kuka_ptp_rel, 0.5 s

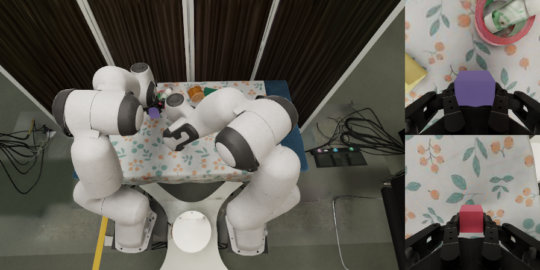R joints 25 10 15 -143 -7 153 108, 362 60 91, 2 0 -100, -96 28 -2, 32. L joints -18 16 14 -134 -8 149 -55, 516 215 83, 0 -1 -100, 21 -98 0, 47. Camera -164 -49 1144, 46 1 -89, 2 -100 1

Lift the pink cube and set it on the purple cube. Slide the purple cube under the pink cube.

R: PTP_REL {A1 -0.98, A2 0.14, A3 0.91, A4 0.12, A5 -0.26, A6 -0.09, A7 0.20}
R: GRIP(0.2)
L: PTP_REL {A1 -0.09, A2 -0.04, A3 0.05, A4 0.04, A5 0.08, A6 -0.12, A7 -0.22}
L: GRIP(7.5)
